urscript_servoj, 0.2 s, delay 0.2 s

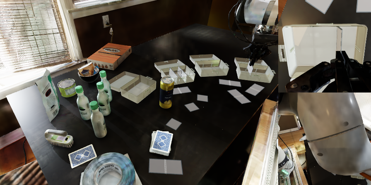R joints -36 41 -32 -113 35 142 -18, 221 -548 82, -1 3 -100, 95 31 0, 5. Camera 195 495 546, 49 -63 -60, -80 -60 -3
servoj([-0.6288, 0.7174, -0.5538, -1.9780, 0.6165, 2.4862, -0.3192])
rq_move(242)

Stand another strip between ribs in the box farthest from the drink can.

servoj([-0.6393, 0.7414, -0.5388, -1.9706, 0.6336, 2.5034, -0.3300])
rq_move(255)
